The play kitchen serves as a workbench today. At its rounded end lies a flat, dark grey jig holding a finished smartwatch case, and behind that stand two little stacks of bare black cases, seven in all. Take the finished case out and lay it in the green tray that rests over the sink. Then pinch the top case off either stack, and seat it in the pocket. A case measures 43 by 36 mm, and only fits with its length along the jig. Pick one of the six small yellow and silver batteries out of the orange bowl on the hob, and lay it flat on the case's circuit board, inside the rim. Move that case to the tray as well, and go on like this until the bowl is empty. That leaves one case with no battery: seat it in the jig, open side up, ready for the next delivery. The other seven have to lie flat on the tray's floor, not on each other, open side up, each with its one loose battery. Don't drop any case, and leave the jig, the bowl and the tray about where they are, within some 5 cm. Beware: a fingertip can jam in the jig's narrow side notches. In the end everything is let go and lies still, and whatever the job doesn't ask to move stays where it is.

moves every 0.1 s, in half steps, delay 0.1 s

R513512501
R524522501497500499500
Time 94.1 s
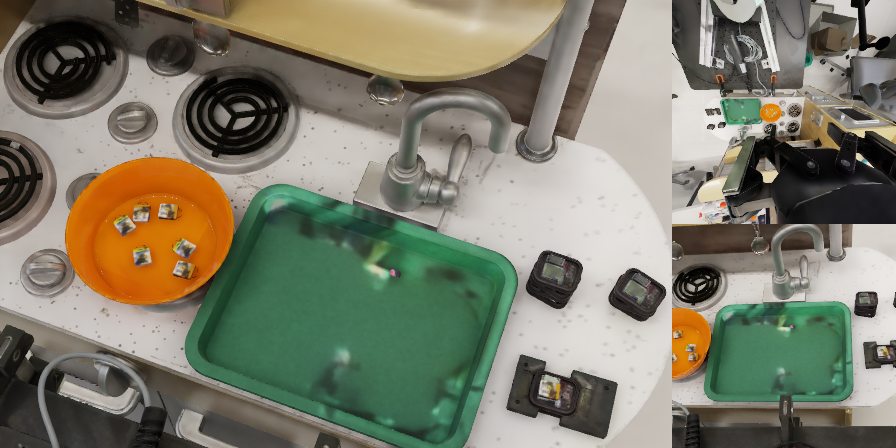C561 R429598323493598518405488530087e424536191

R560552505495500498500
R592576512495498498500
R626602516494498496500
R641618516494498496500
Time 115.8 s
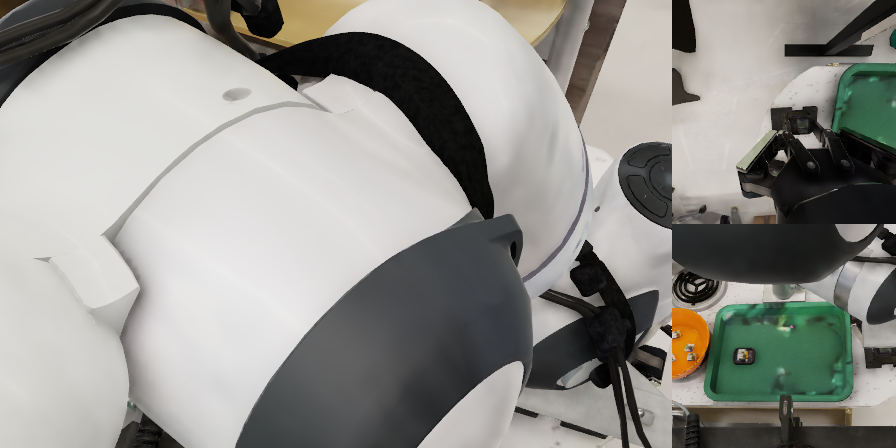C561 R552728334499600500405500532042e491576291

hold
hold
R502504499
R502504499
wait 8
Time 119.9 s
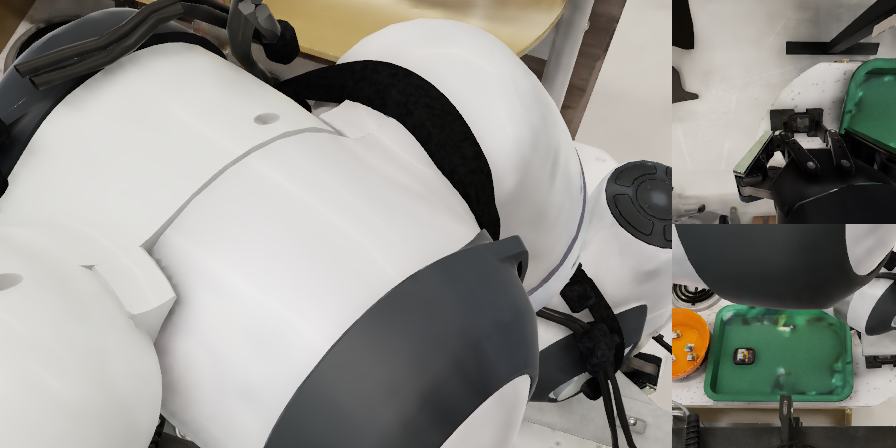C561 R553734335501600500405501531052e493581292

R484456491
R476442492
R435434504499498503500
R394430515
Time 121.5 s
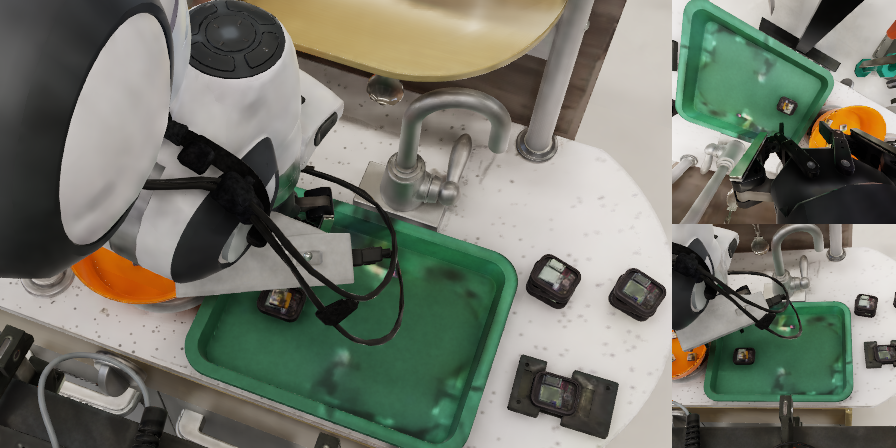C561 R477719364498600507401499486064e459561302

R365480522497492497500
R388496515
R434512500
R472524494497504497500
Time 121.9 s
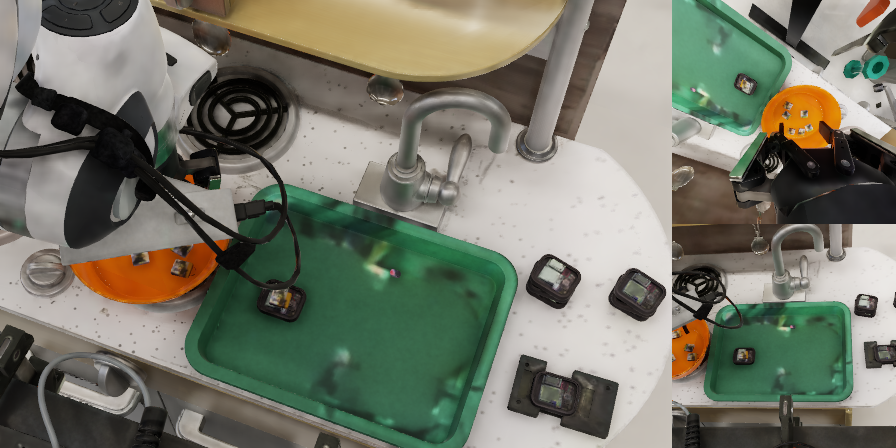C561 R455718370497600507402499480064e449560304

R503524490497506497500
R516520492497506497500
R516514492499506496500
R515508494499506496500
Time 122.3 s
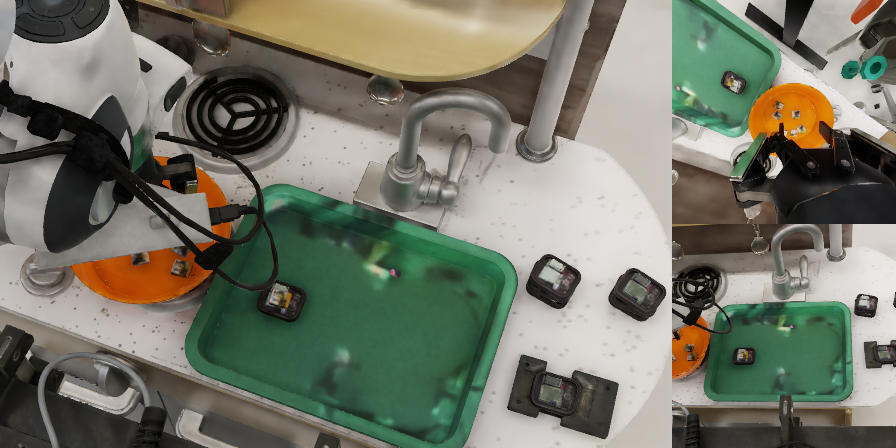C561 R454721369498600507402499480064e447562305

R512506493499506496500
R512504491497506497500
R510504492497506497500
R506502493
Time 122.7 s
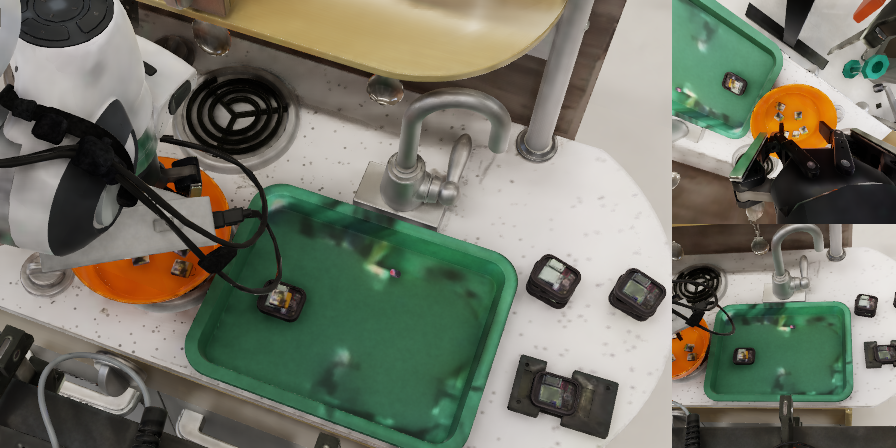C561 R455721369498600506402499481064e447562306

R504502494
R504502494
R500502496
hold
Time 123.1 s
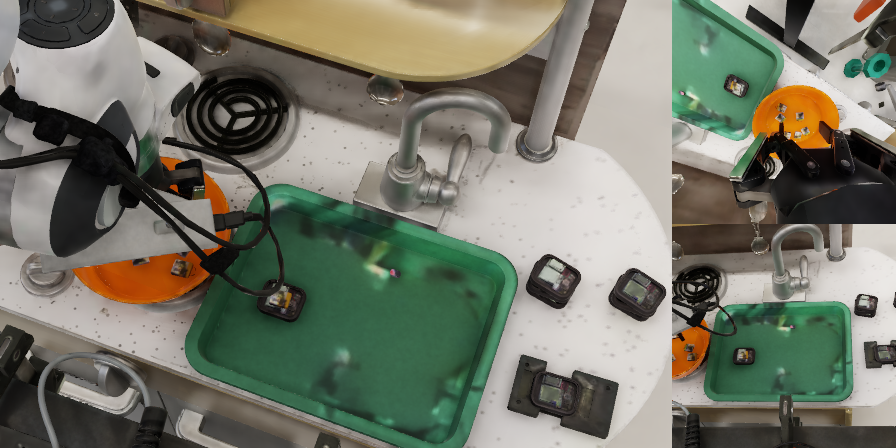C561 R456721369499600506402500483064e446562306

hold
hold
hold
hold
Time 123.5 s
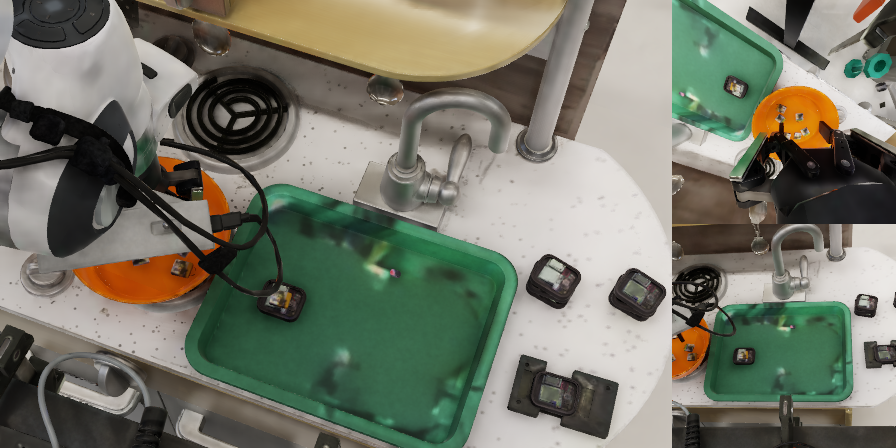C561 R456721369499600505401500483064e446562306

hold
hold
hold
hold
R496512506500494500468
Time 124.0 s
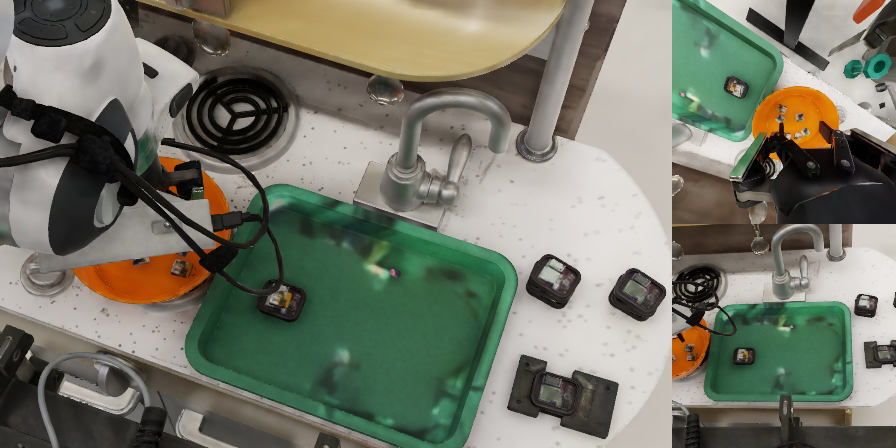C561 R456721369499600505401500483064e446563306

R494528513500488500468
R495536515501488502471
R495540515501490502480
R495536510503494501489
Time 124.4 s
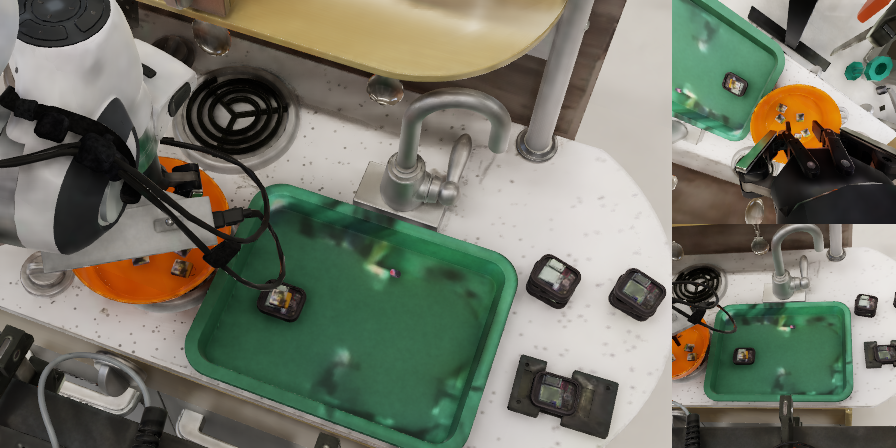C561 R455724369500600504402501480033e446565307

R497532508503494501500
R496524506503496501500
R495520504505496502500
R495520498505496502500
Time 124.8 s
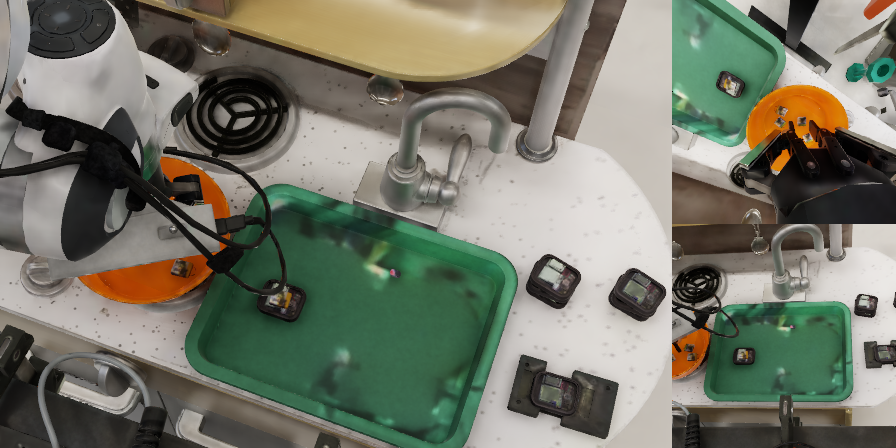C561 R455728369500600503402500479032e446568309

R495520493505496502500
R494516496505496502500
R495510498505496502500
R494504502505496502500
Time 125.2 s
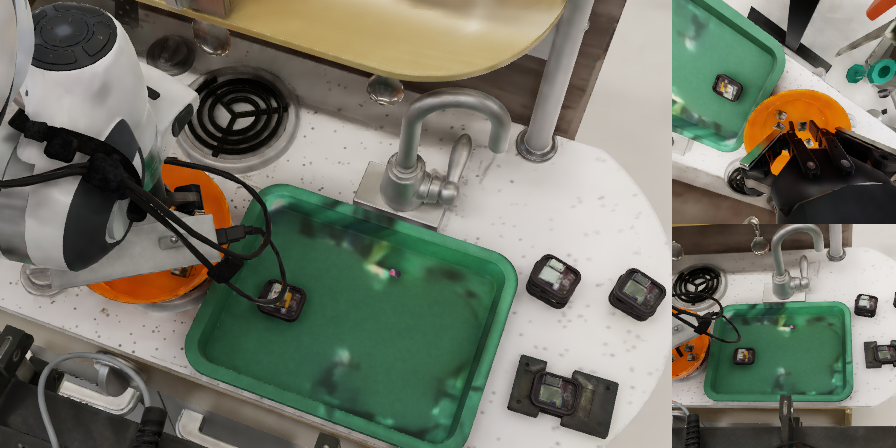C561 R455730368500600503402500479032e446569310

R495502504507496502500
R495500504507496502500
R495500504507496502500
R494502500505496502500
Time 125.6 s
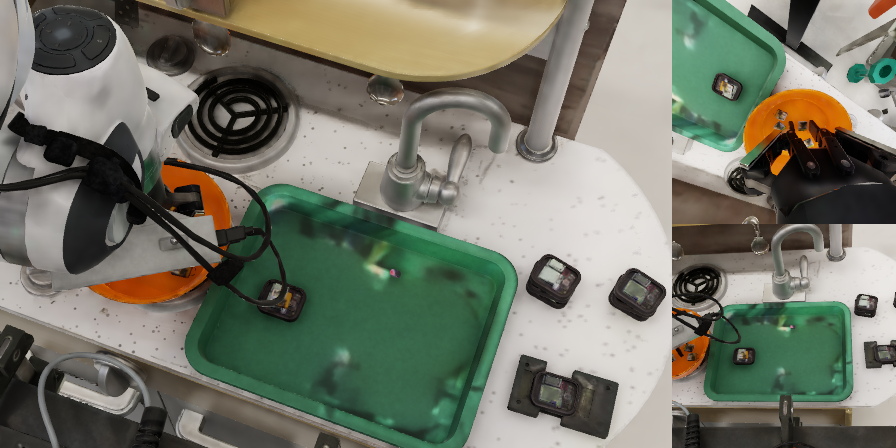C561 R455730369500600505402501478032e446570310

R497502497
R499500496
hold
hold
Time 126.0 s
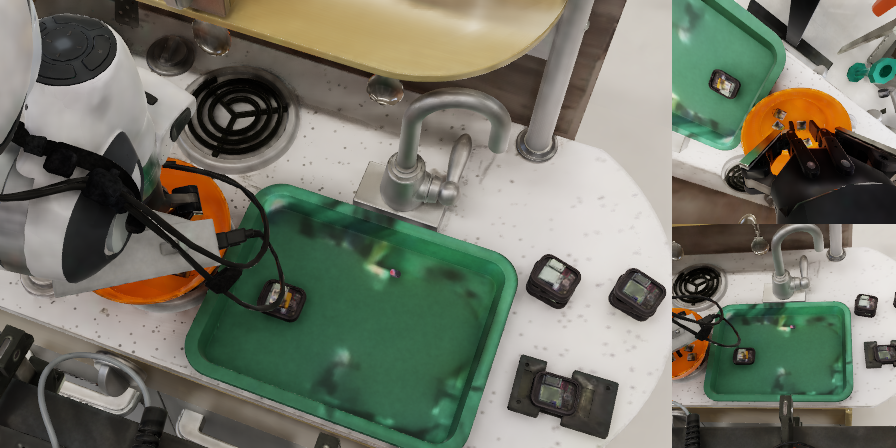C561 R455731369499600506403500477032e447570310

hold
hold
hold
hold
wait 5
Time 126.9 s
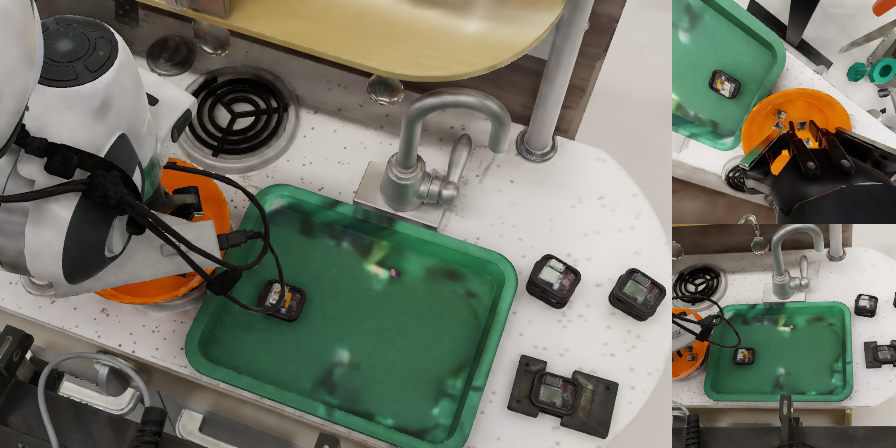C561 R455731369499600506403500477032e448570310

R499498498498500501476
R499500498498500501476
R499500498498500501479
R501500497498500501488
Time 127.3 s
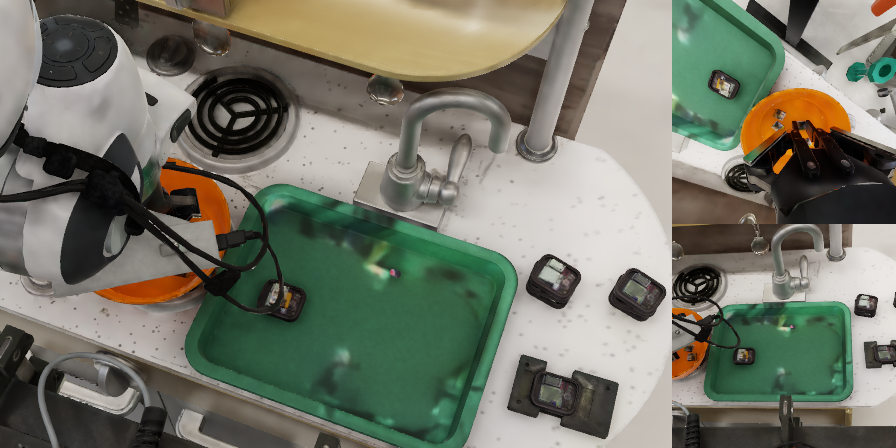C561 R454731368499600506403500477014e447570310

R502500499497500499493
R502500499497500499493
R500494494497500499493
R500488489
R500478489
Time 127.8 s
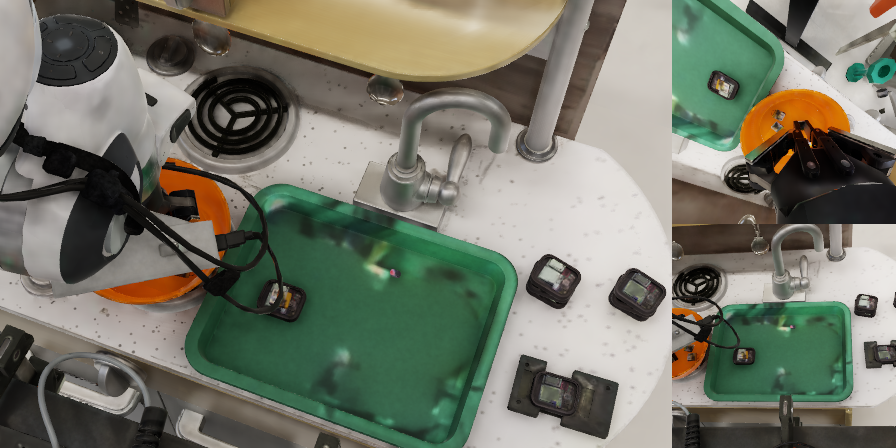C561 R454731368498600505403500477014e447569309

R499466492
R500452496
R503442497
R519420493
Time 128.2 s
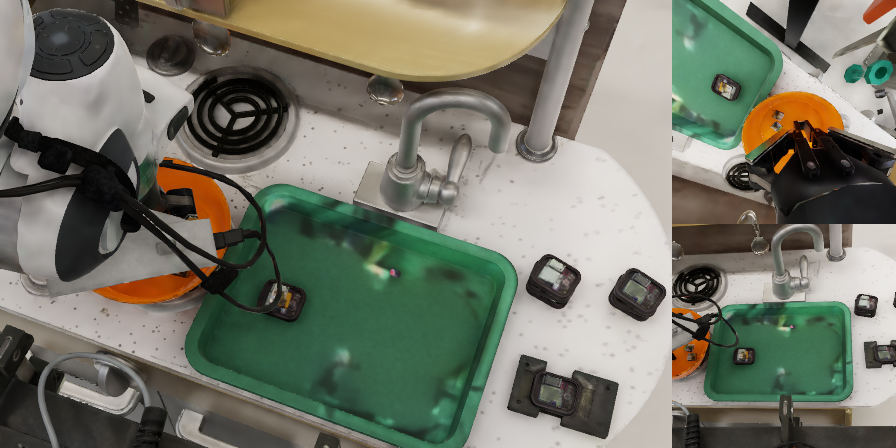C561 R454727367498600505403499477014e447565307

R535400486499502498490
R575412471499508498490
R608432458499514498490
R646464444497522499490
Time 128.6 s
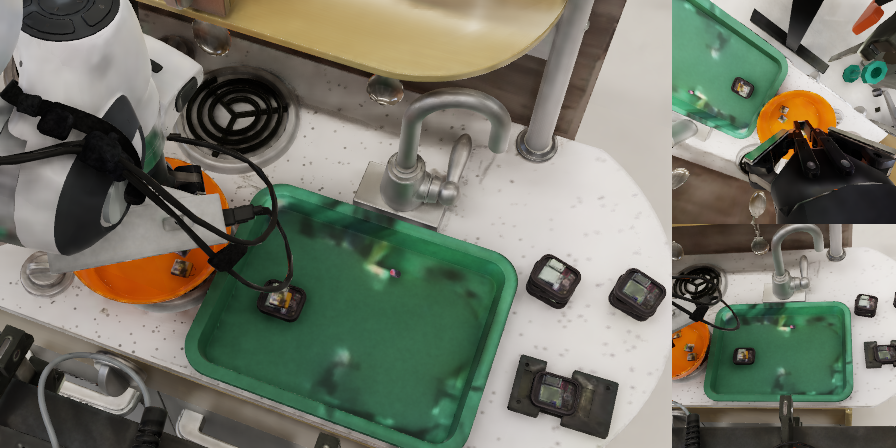C561 R464714364499600505402500482014e452557301

R666492436497528499490
R675508437496532500490
R674516440497534499490
R672518447498534501490
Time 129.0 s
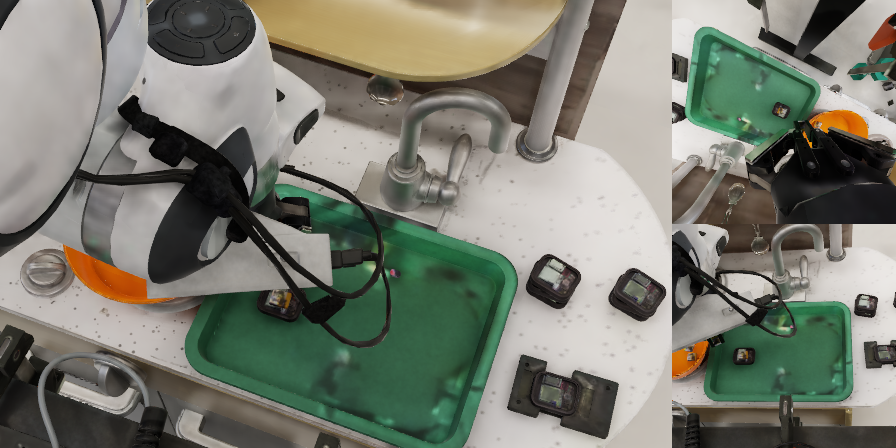C561 R487714355500600503400500496014e461555297

R671522454498534501490
R673526459498534501490
R678530462497534499490
R681534463497534499490
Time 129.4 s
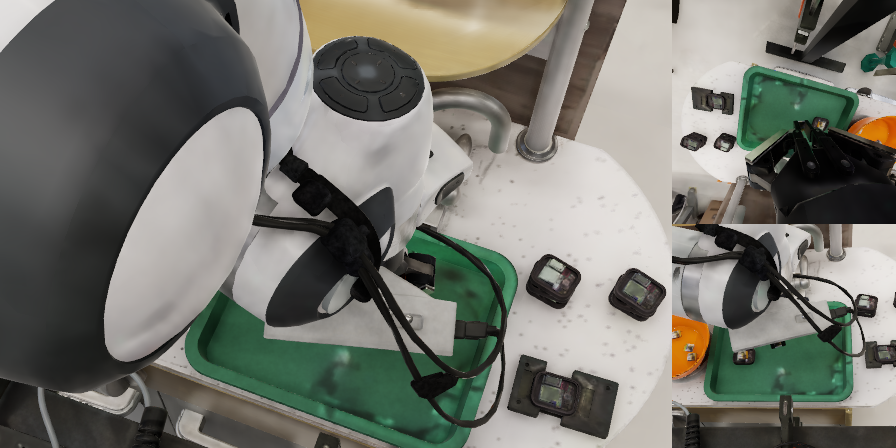C561 R515715343500600501401500516014e474558292

R681536463496534500490
R680540465498528501490
R677542469498520501490
R650560477500512500490
